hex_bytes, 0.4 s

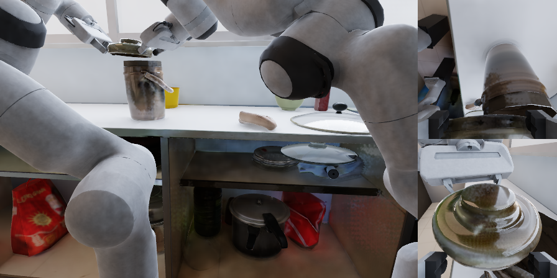R -198 -65 877, -79 56 23, 28 0 96, 78. L -343 -68 895, 69 72 3, -3 -1 100, 77. Camera 839, 0 26 96, 100 0 0

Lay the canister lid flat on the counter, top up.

7FC6597F87847F184C0058456BA7AD8687FD853000
